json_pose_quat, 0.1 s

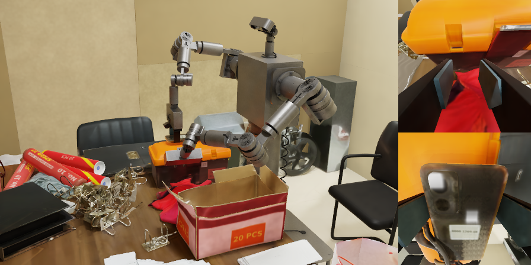R 398 -169 210, 0 -1 -100, -6 -100 1, 81. L 435 19 154, -10 -78 -62, -99 12 0, 33. Camera 942 1680 934, -32 -88 -34, -94 34 0
{"right": {"position": [0.398, -0.169, 0.210], "rotation": [0.004, 1.000, -0.031, -0.002], "gripper": 0.081}, "left": {"position": [0.435, 0.019, 0.154], "rotation": [0.327, 0.596, -0.674, 0.290], "gripper": 0.033}}

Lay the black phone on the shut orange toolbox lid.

{"right": {"position": [0.394, -0.131, 0.204], "rotation": [-0.001, 1.000, -0.029, -0.003], "gripper": 0.039}}
